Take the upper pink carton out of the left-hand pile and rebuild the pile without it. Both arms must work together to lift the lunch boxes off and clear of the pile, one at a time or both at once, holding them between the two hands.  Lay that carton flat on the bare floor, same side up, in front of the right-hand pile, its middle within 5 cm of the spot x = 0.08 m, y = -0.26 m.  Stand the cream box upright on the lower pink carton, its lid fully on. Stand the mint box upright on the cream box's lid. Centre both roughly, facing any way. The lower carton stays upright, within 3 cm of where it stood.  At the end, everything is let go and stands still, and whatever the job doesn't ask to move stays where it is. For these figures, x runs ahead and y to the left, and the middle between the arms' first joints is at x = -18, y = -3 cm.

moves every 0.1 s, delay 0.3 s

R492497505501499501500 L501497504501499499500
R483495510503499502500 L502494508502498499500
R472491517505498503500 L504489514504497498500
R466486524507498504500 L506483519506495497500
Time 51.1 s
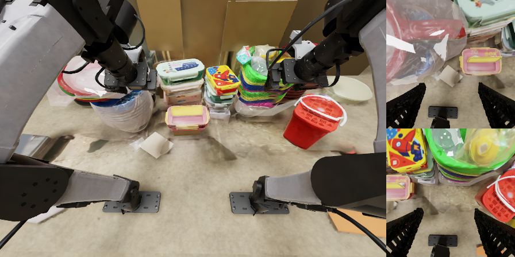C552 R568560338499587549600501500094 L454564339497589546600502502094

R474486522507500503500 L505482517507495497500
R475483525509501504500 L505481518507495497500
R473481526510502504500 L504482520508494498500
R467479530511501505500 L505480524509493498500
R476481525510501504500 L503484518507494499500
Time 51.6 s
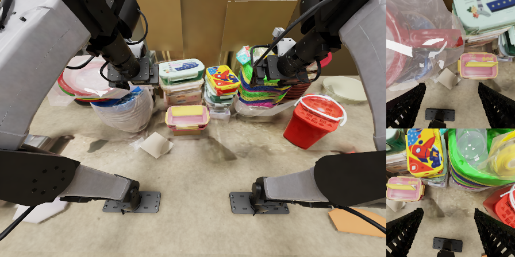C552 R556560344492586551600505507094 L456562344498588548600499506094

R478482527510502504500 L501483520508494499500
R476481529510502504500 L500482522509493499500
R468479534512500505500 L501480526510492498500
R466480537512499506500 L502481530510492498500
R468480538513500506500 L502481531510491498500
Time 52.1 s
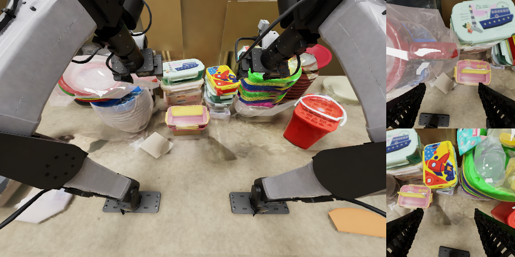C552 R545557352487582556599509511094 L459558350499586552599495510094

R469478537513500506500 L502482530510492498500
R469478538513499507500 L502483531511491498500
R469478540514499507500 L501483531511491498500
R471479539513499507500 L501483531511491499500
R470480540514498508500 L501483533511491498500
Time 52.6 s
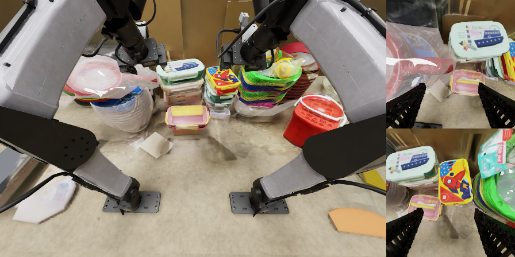C552 R531555365479575562598513517094 L461555361498582558598490518094

R469479542514498508500 L501484534512491498500
R471478539514497508500 L501485532511492498500
R470478541514497508500 L500486534511491498500
R470479542514496509500 L500485536512491498500
R471479539514496509500 L499486534512491498500
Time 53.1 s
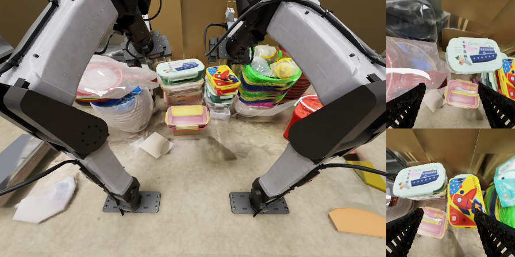C552 R522555378474569568597516520094 L462553370496578563596486523094

R472481537513495509500 L498488532511491498500
R474480533512495509500 L498487530511491498500
R475479531512495509500 L497487529511492499500
R477479526511495508500 L497487526510493499500
R482481518509496507500 L496487519508494500500
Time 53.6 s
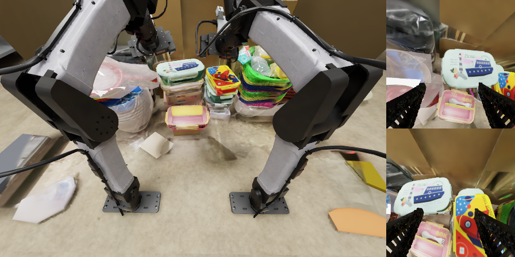C552 R515555391469561573595519524094 L464553381495573568594481528094

R484481515509496506500 L496487517508494499500
R485481514508497506500 L496488515508494500500
R485482515508497506500 L496490515507495500500
R486484515507497505500 L496491516507495500500
R486486513507497505500 L496491516506495500500
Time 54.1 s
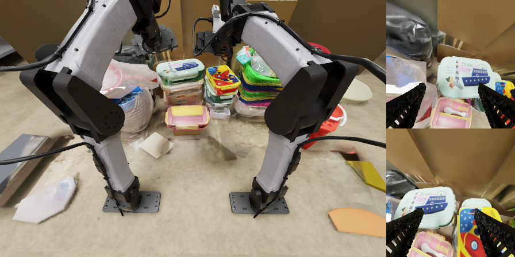C552 R511554398465555576594521528094 L465552386493570571592478531094

R486485513507497505500 L496490515507495500500
R487484512507497505500 L496489514507495500500
R488484510506497505500 L495490511506495500500
R489484507506497505500 L495491510505495501500
R490484505505497504500 L495491509505496501500
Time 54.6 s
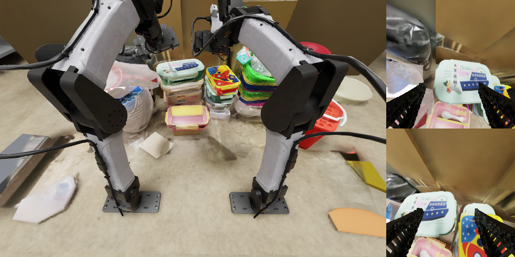C552 R510555401463553576593522530094 L465553389493569572592476532094

R491484505505498504500 L495491508505496501500
R491485505505498504500 L494490507505496501500
R492487504504498504500 L494490507505496501500
R492489503504498503500 L495491506504497501500
R494492502503499502500 L497494504503498501500
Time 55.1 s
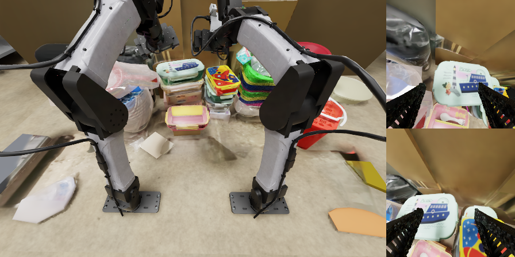C552 R509553402462551577593522531094 L465552390492568573591476532094

R496495501 L498498503
R497498501
hold
L500502500
L500502499
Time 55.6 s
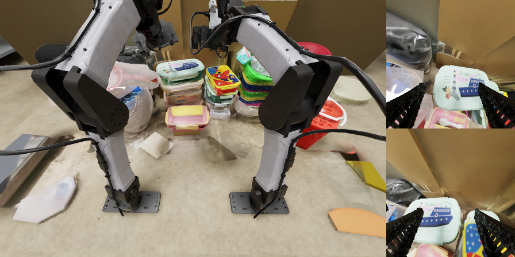C552 R507551403460547578591524533094 L464550392490565575591475534094

hold
hold
hold
hold
hold
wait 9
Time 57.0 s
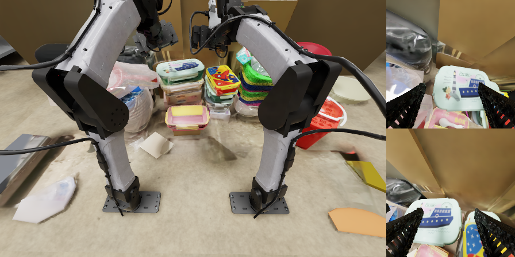C552 R507551403460547578591524533094 L464550392489565575591476534094

R497507502497501499500 L499506503498500499500
R494513504495503499500 L499513507496501498500
R488523508492505498500 L498524513493502497500
R486534510489507496500 L499534519490503496500
R493529507490506496500 L503527515492503496500
R499531503489506496500 L505524509492504495500
R505529500490506496500 L506519502493504495500
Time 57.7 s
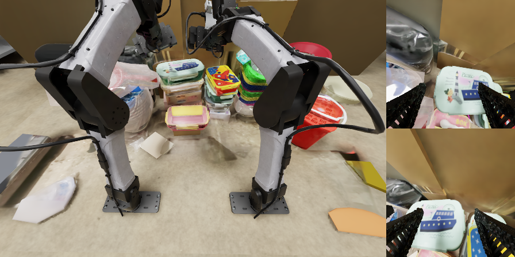C552 R502554406460549577592525531094 L462556395489569572590477536094

R505522500492505497500 L505514500494503496500
R504523499492504497500 L504519500493502497500
R504522498492503497500 L504522499492502497500
R505521498492502497500 L504522498492502497500
R505518498493502497500 L503520497492502497500
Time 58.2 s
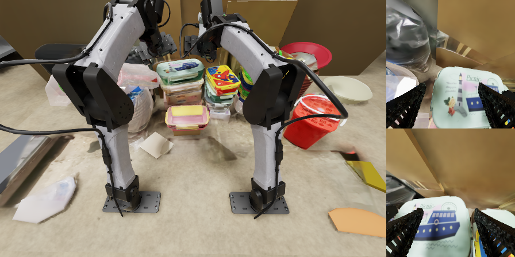C552 R500563408465557574594524526094 L462563398492573567590476536094

R505516498494502497500 L503521496492502498500
R505516497494502497500 L504522496492502498500
R505516497494502497500 L504523496491501498500
R505517497494502497500 L503522496492501498500
R505516497494502497500 L503521496492501497500
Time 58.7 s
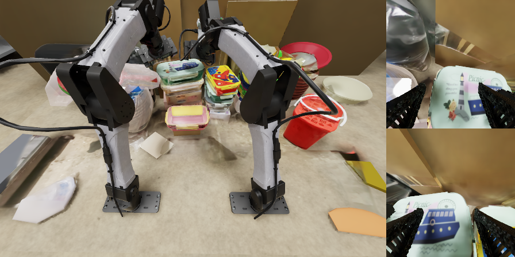C552 R499567408466561571594524524094 L462566399494576565590476536094

R505514497495502498500 L502517495493501498500
R505511497496502498500 L503513496494501498500
R505510497496502498500 L503512496495501498500
R505510497496501498500 L503512496495501498500
R505509497496501498500 L503512496495501498500
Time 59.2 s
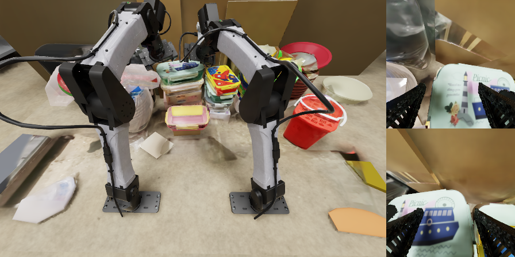C552 R500569408467563570594524523094 L462569399495578563590476537094

R505510497496502498500 L503510496495501498500
R504509498497501498500 L502508497496501499500
R504507499 L501507497496501500500
R503506500 L501503498
R502505500
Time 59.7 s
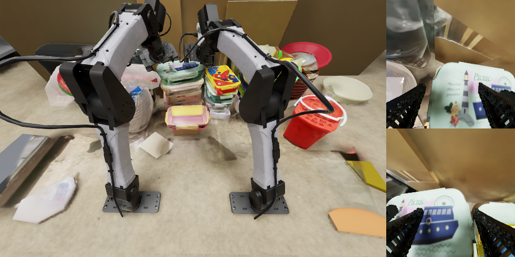C552 R500570407468565569595523522094 L463572398496580560590476537094

R502504500 L500495500
R501503500 L500494501
R501502500 L500495501
R501502501 L500497501
hold
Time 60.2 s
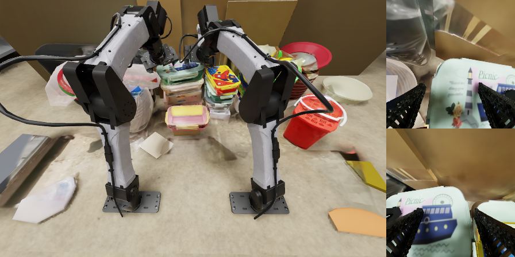C552 R500571407468566568595523522094 L463573397496581558590477538094

hold
R495501498499499502489 L504499501502501497489
R490501496499498504489 L507499501502502496489
R487501495498497506494 L509499502503502494494
R488498496499497506500 L507494503504502495500
R486497495499496506488 L507494502504502495488
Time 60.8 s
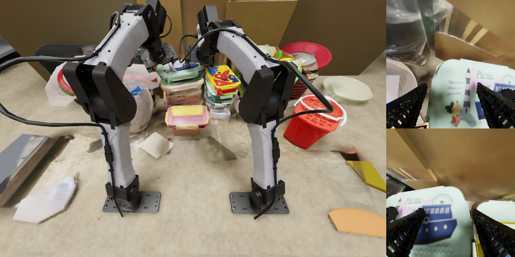C552 R500572407469566568595523521084 L463574397498582558590476537083

R484497494499495506488 L508493500504502495488
R481497492499494507493 L510493500504503494493
R476497489499492507500 L514493500505504494500
R474497489499492508500 L515493500505504494500
R474497489499492507500 L516493500504504494500
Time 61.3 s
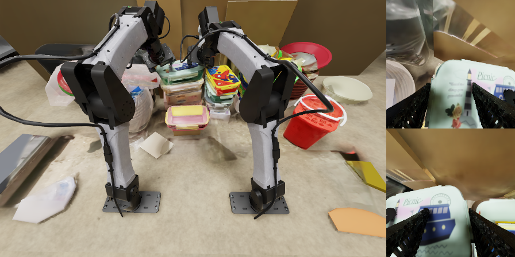C552 R501572408468566568595526519073 L463574398500581559589473538073

R474497488499492507500 L515492500504504494500
R474497488499492507500 L515492500504504494500
R474497488498492507500 L515493500503504494500
R474497488498492507500 L515493500503504494500
R474497488498491507500 L515493500503504494500
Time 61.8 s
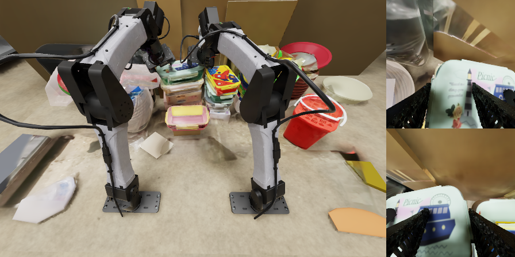C552 R501572408468566568595526519073 L463574398500580560588472537073

R474497488498491507500 L514493500503504495500
R474497488498491507500 L514493500503504495500
R474497488498491507500 L513493500502503496500
R474497488498491507500 L513493500502503496500
R474497488498491507500 L513494500502503496500
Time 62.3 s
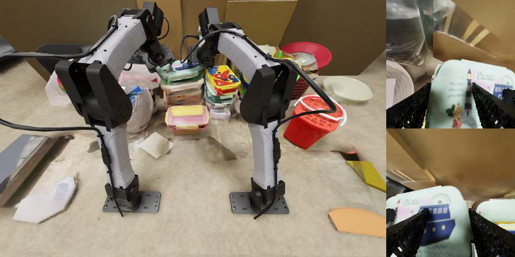C552 R501572408468565568595526519073 L463574398501579561588471537073

R474497488498491507500 L513493500502503496500
R469482486502489510500 L512484502505503496500
R464468483505488512500 L511475504508503496500
R460454481508486515500 L510466505511502496500
R455440479511484518500 L509458507514502496500
R455441479511484517500 L509458507514502496500
R456441479511484517500 L509458507514502496500
R456442479511484516500 L510459507514502496500
R457442479511484516500 L510460507513502496500
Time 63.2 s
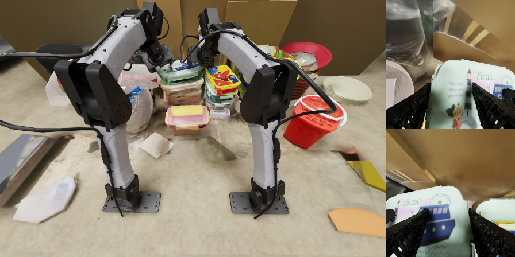C552 R501572408468565568594527519073 L462573398501579561588471537073

R457442479511484516500 L510461507513502496500
R457442479511484516500 L510461507513502496500
R457442479511484516500 L511461507513502496500
R457442479511484516500 L510461507513502496500
R457442479511484516500 L510461507513502496500
R457442479511484516500 L510461507513502496500
R457442479511484516500 L511462507513503496500
R457442479511484516500 L511461507513503496500
R457442479511484516500 L511462507513502496500
R500500500500500500500 L500500500500500500500
hold
R498498499
R495498498 L499496501
R495497498 L498496501
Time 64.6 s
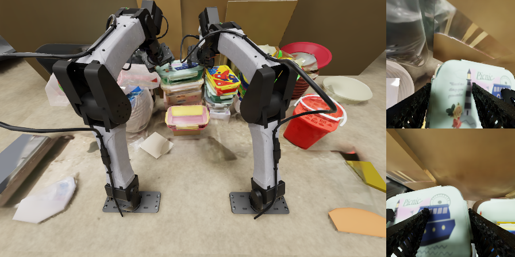C552 R501572408468565569595527518073 L463574398502580561588470537073

R490497496500496503500 L502495502
R486496494500494504500 L505494503502500501500
R483496493500492505500 L507493503
R482496492500492505500 L507493503
R479495491500491506500 L509492503503501501500
R476494490500491506500 L510492504503502500500
R474494488499490506500 L512491504503502500500
R471494487499489507500 L514490504503503499500
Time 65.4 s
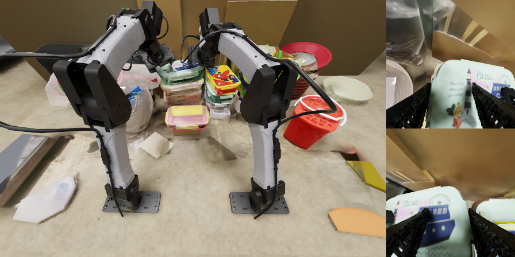C552 R501572408468565569594528518073 L463573398502579561588469537073

R471494487499489507500 L514490504504503499500
R471494487499489507500 L514491504503503499500
R471494487499489507500 L514491505503503499500
R471494487499489507500 L514491504503503499500
R471494487499489507500 L514491505503503499500
R471494487500489506500 L514492505503503499500
R471494487499489506500 L513493505503503499500
R471494487499489506500 L513494505503503499500
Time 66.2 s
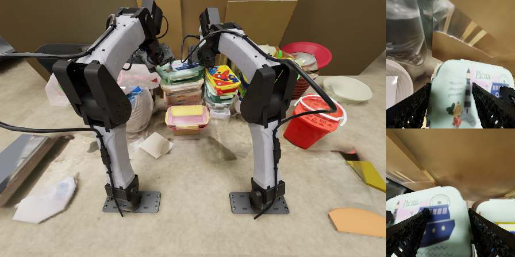C552 R501572408467565568594528518073 L463573398502579561588469537073

R471494487499489506500 L513494505504503499500
R476480487503491507500 L503498501501500503500
R482466487506493508500 L493502498499498507500
R483462488507493508500 L490503497498497508500
R484466489506494507500 L492502497499497506500
R485470490505494506500 L493501498499498505500
R486474491505494506500 L494500499500498504500
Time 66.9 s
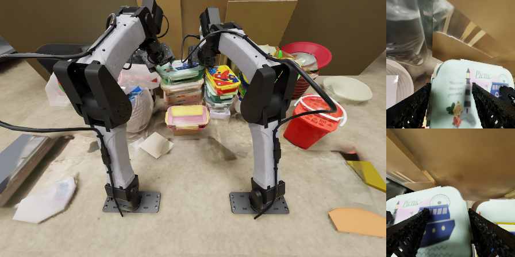C552 R501572408467565568594528518073 L463572397501579561588470537073

R487476492504495505500 L494500500500498503500
R472472488505490509500 L508496503502502500500
R458467485506484512500 L521492507504505496500
R463455485509486513500 L517482505506504497500
R468442485511488514500 L512472502509503498500
R469435484512488515500 L512464502511503498500
R469436484512488515500 L512467502510503498500
R470430483513488516500 L511459502512503499500
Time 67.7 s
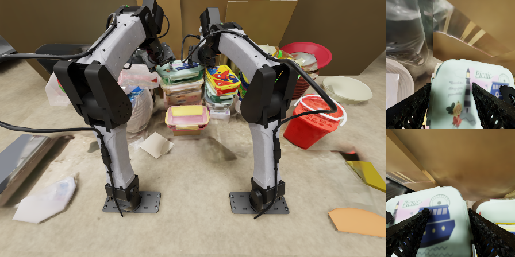C552 R501572408466565568594529519073 L463572397501579561588470537073

R469434482512488515500 L510464501511503499500
R469436481512488514500 L510469500509503499500
R468432478513487514500 L512465499510504499500
R467433478512486514500 L512466499510504499500
R468434478512487513500 L512468499510504499500
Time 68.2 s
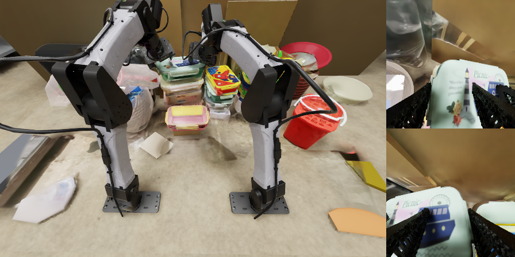C552 R502569409465562570593532518073 L463567398501576564588468536073

R468437478512486512500 L512473499509504499500
R467434475512485513500 L514466499510505499500
R467435475512485513500 L514467500510505499500
R467436475512486513500 L514468500510505499500
R466439475511486513500 L514476500508505499500
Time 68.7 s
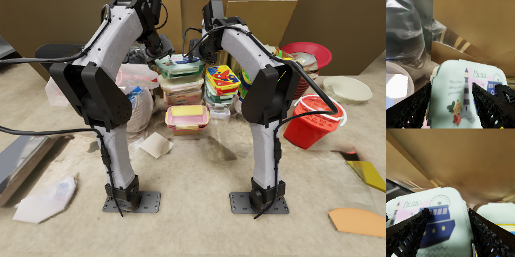C552 R502566409464561571592533519073 L464563398502574567588467535073

R466441475511485512500 L513479499507505499500
R466441475511485512500 L513479499507505499500
R466441475511485512500 L513479499507505499500
R466441475511485512500 L513479499507505499500
R466441475511485512500 L513479499507505499500
R466441475511485512500 L513479499507505499500
R466441475511485512500 L513479499507505499500
R466441475511485512500 L513479499507505499500
R466441475511485512500 L513479499507505499500
R466441475511485512500 L513479500507505499500
R500500500500500500500 L500500500500500500500
hold
R498498499
R496495499
R494492500502498502500 L498499500
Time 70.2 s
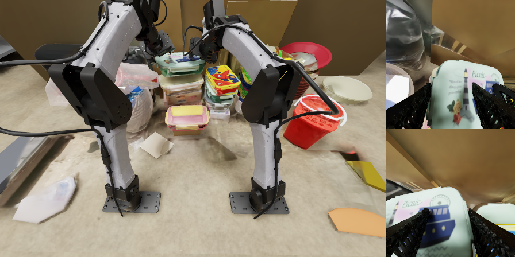C552 R502566409464561571593533518073 L464561398503573568588466533073

R494491500503498502500 L497499500
R494491500503498502500 L497499500
R491483498505496503500 L498496501502499501500
R489477496506495504500 L499493501
R487472495507494505500 L499491502503499501500
R486468494508494506500 L500489502504499501500
R485465493509493506500 L500488502504499501500
R485462493510493506500 L501487502505500500500
R484460492510493506500 L502486502505500500500
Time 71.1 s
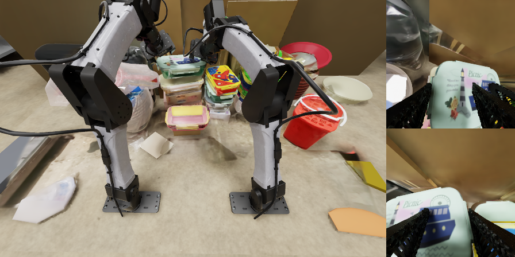C552 R503567409465562570593533518073 L465561398503573568588466533073

R484459491510492506500 L503485502505500500500
R483456490511492507500 L504484502506500500500
R483454490511492507500 L504483502506500499500
R484455490511492507500 L505484502505501499500
R485455489511492506500 L505484502505501499500
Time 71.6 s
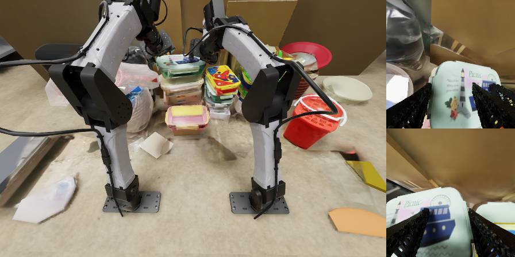C552 R502566409463561570592534519073 L464561398502573568588466534073

R485456489511493506500 L505484502505501499500
R485456489511493506500 L506488501504501499500
R485456489510493506500 L506491501503501499500
R485457489510493506500 L505492501503501499500
R486459489510493506500 L505493501503502499500
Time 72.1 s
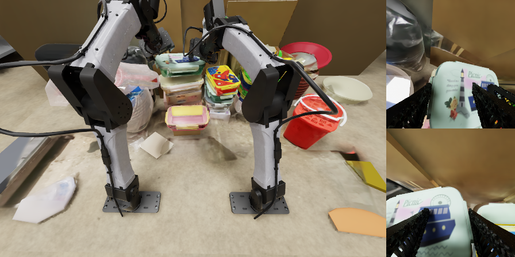C552 R502566409463560571592534519073 L464559398501571570588466534073

R486463490509493505500 L506496501
R486470491507494505500 L507496500502502498500
R486478492505494504500 L508496500502503498500
R486482493504494504500 L508496500502503498500
R486482492504494504500 L508496500502503498500
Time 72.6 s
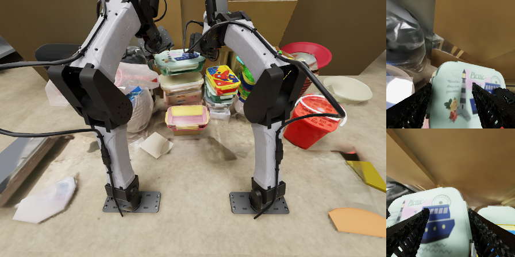C552 R502560408461556573591535522073 L463558398499571571588466534073

R486482492504494504500 L508496500502503498500
R480478485503491506500 L517485496504507495500
R474474478502488508500 L527473492507511491500
R474474477502488508500 L527473492507511491500
R478470476503489510500 L530469489508513491500
R482468475503491510500 L535468487508515490500
R487466469503493511500 L537474481505516490500
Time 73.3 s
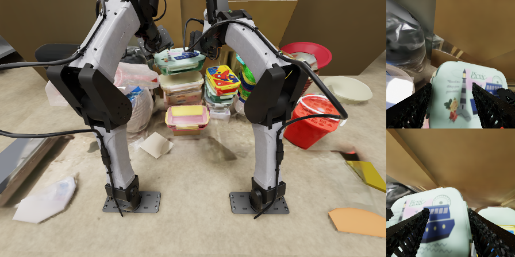C552 R502557407460554574591535523073 L463555397500569572588466534073

R490465465502495512500 L537479475503517490500
R490471456501496511500 L536485464500516489500
R490476451500497509500 L535493456496515489500
R487483457499497507500 L532498461495513489500
R486492460497497506500 L529503465494511490500
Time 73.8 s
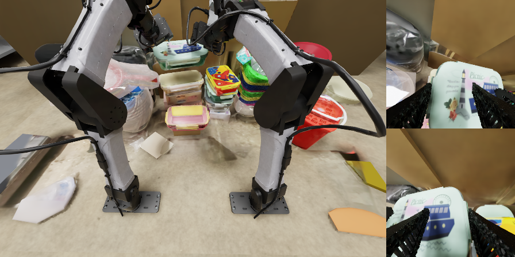C552 R505548399458549576589539524073 L466546391506565576588461527073

R485503461494497504500 L527510467492510491500
R488514458491498503500 L528515465491511492500
R489515456490498502500 L527514464491511492500
R491514451489498502500 L526512459491510492500
R493512448490499502500 L525509456492509492500
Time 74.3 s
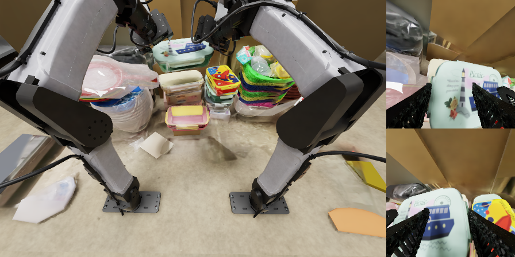C552 R508544385460549578589540520073 L469544377511566574588459524073

R494512446490499502500 L524510455492509492500
R494514446490500502500 L522511455492508493500
R494516448489500502500 L519513457492507494500
R495518451489501502500 L518515459491506495500
R495523453490501503500 L517519461492505495500
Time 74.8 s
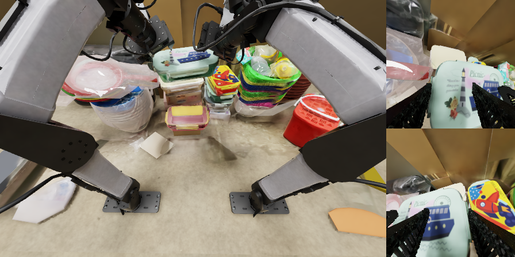C552 R511544367464554576591540515073 L472545361515570570589459522073

R494527453490502503500 L517522463493505495500
R494529456491502503500 L516524466494505494500
R491528460494502505500 L516526468497505493500
R488529463497503507500 L516529471499505492500
R487525473499504507500 L517524480501504492500
